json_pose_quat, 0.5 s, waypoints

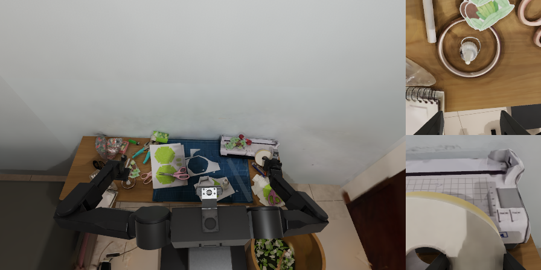R 483 -430 91, 86 -15 -49, -17 -98 0, 41. L 363 463 116, 1 0 -100, -17 -99 0, 46. Camera -197 48 1354, 57 -4 -82, -4 -100 2
{"right": {"position": [0.483, -0.430, 0.091], "rotation": [0.045, 0.861, -0.075, 0.501], "gripper": 0.041}, "left": {"position": [0.363, 0.463, 0.116], "rotation": [0.000, 0.996, -0.086, 0.003], "gripper": 0.046}}

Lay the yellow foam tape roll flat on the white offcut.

{"right": {"position": [0.483, -0.223, 0.123], "rotation": [0.010, 0.950, 0.058, 0.308], "gripper": 0.000}, "left": {"rotation": [0.000, 0.996, -0.086, 0.004]}}
